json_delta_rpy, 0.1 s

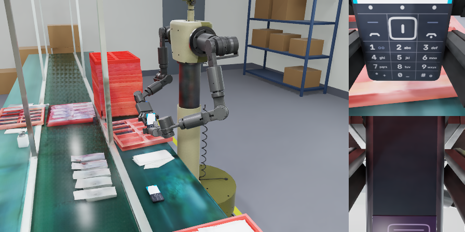R 345 92 164, 0 96 -28, -100 0 0, 54. L 345 97 128, 1 -96 -28, -100 0 0, 55. Base. Camera 805 1783 849, -32 -88 -34, -94 34 0

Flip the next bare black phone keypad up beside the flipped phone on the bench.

{"right": {"position": {"x": -1.0, "y": -0.3, "z": -2.1}, "grip": 0.57}, "left": {"grip": 0.57}}
